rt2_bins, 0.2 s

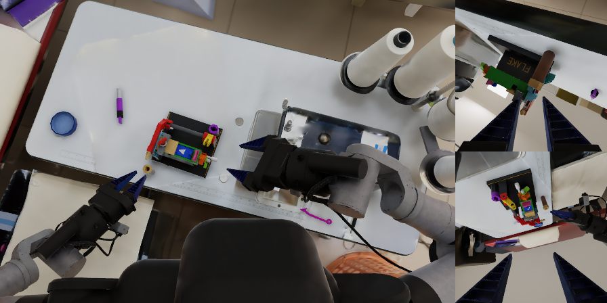R 289 -23 285, 22 68 -70, -87 45 17, 63. L 273 241 89, 67 -57 -48, 39 82 -42, 35. Camera 145 -1 1159, 18 0 -98, 0 -100 0

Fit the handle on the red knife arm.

0 128 128 128 128 128 128 99 127 129 123 153 129 112 166
